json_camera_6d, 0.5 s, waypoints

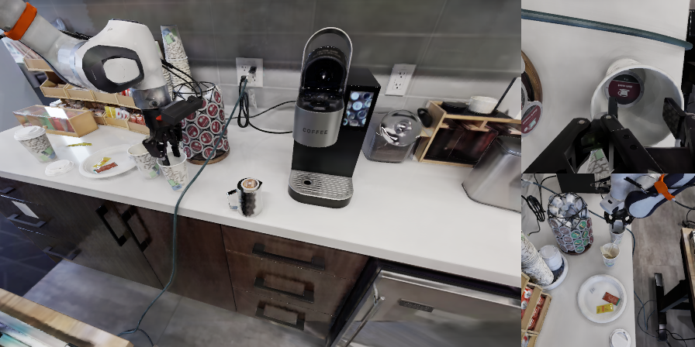R -276 -48 655, 1 80 60, -30 58 -76, 49. Camera 473, -1 -80 -60
{"arm": {"position": [-0.276, -0.048, 0.655], "rotation": [0.954, 0.170, -0.249, -0.301, 0.578, -0.759], "gripper": 0.049}}

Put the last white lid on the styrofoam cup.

{"arm": {"position": [-0.321, -0.124, 0.600], "rotation": [0.954, 0.173, -0.245, -0.300, 0.574, -0.762], "gripper": 0.049}}
